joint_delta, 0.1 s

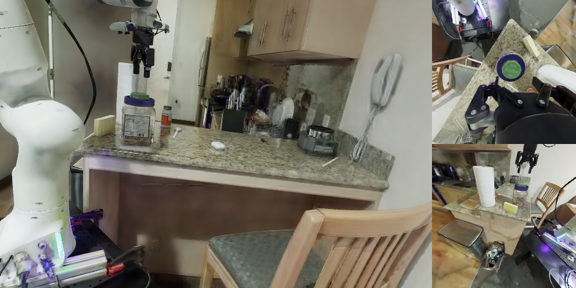R joints 4 -18 22 -113 7 98 32, 414 239 257, 2 1 -100, 16 99 1, 87. Camera -197 -662 344, 75 60 -28, 65 -74 15

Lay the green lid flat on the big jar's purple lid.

R497515499520496479500499
